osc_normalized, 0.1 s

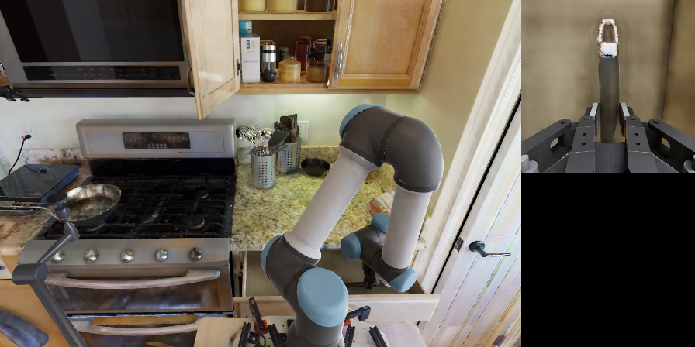R 300 -263 -108, -1 0 -100, -100 0 1, 22. Camera -446 150 820, 86 -1 -52, -1 -100 0

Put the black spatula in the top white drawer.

[0.000, 0.001, -0.011, 0.007, 0.004, -0.008, 0.00]
